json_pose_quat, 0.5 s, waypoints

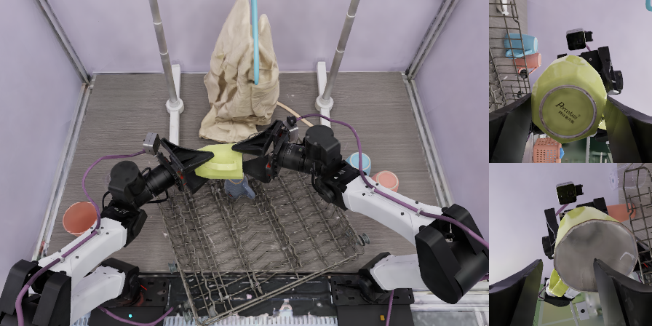R 253 16 269, 39 91 -15, -20 -7 -98, 60. L 251 93 238, 62 -78 -2, 2 -1 100, 77. Camera -167 -4 977, 49 1 -87, -1 -100 -2
{"right": {"position": [0.253, 0.016, 0.269], "rotation": [0.649, -0.727, 0.210, -0.078], "gripper": 0.060}, "left": {"position": [0.251, 0.093, 0.238], "rotation": [0.663, 0.673, 0.239, 0.224], "gripper": 0.077}}

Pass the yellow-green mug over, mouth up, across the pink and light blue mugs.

{"right": {"position": [0.261, 0.021, 0.282], "rotation": [0.660, -0.717, 0.199, -0.101], "gripper": 0.056}, "left": {"rotation": [0.664, 0.672, 0.239, 0.225], "gripper": 0.037}}
